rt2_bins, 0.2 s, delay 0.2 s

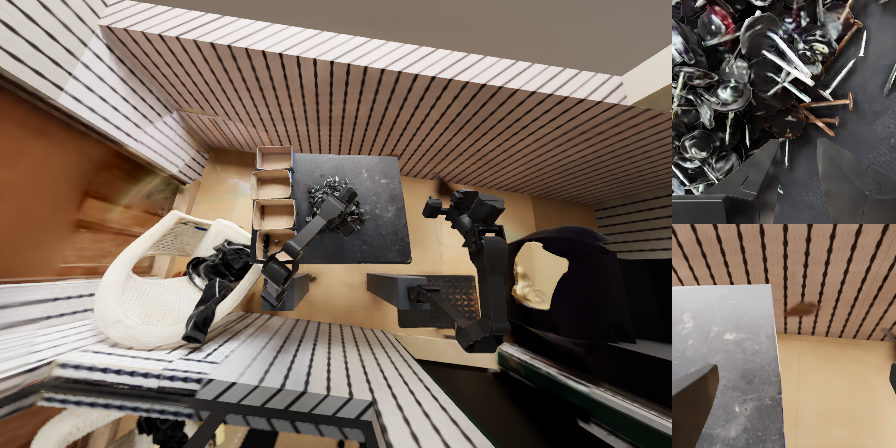R 353 -318 291, 78 -2 -63, -3 -100 0, 86. L 320 56 95, 9 -7 -99, -71 -71 -1, 19. Camera 117 91 904, 23 -4 -97, 0 -100 4

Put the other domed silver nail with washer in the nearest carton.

0 128 128 128 128 128 128 0 121 109 124 126 127 118 195
